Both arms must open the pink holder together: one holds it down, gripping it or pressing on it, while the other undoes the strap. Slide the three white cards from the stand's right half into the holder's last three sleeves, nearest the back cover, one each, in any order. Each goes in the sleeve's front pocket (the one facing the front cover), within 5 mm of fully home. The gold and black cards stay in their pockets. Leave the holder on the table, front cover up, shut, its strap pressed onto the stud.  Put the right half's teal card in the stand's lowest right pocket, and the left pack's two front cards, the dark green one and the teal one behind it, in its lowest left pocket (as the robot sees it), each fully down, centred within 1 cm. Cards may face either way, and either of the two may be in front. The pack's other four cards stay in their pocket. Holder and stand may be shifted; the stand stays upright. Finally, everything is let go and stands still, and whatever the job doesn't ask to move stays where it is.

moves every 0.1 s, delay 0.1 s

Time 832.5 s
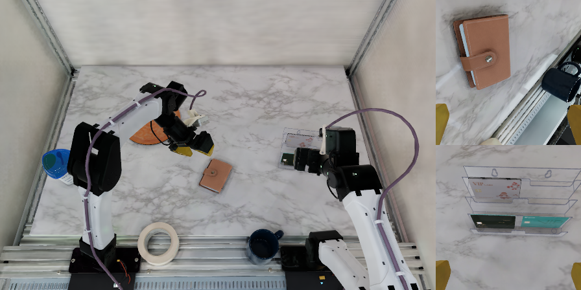C559 R576694359507577563599500488093 L493710368559574468564433463091

hold
hold
hold
hold
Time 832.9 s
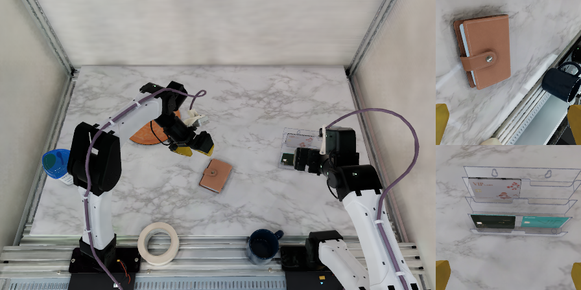C559 R576694359507577563599500488093 L493710368559574468564433463091

hold
hold
hold
hold
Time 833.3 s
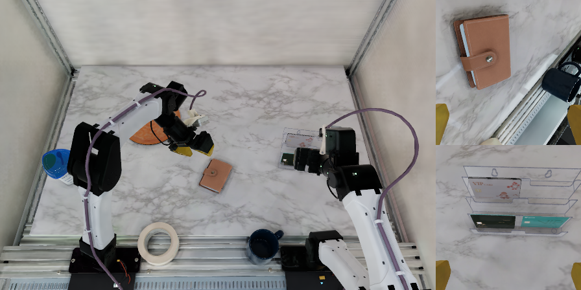C559 R576695359507577563599500488093 L493710368559574468564433462091

done
